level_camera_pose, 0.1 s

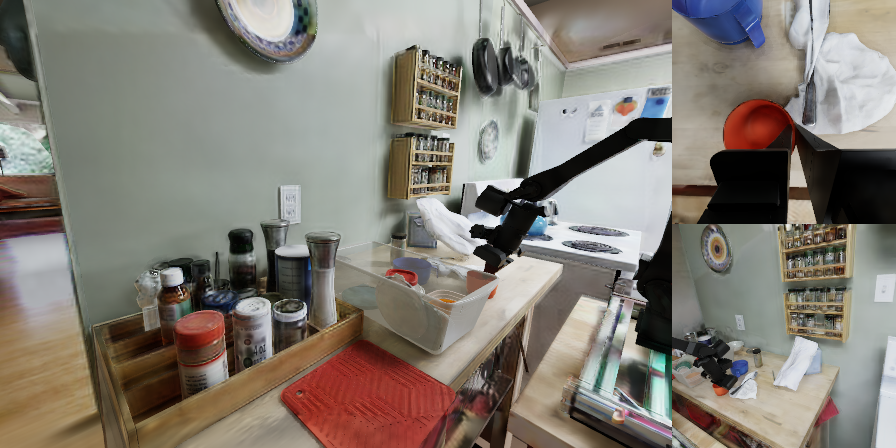R 400 273 695, -25 95 21, 75 5 66, 2. Camera 317, 0 20 98, 100 -1 0
R600568424475595521575505566002

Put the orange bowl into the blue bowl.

R600567423475595521575505566000
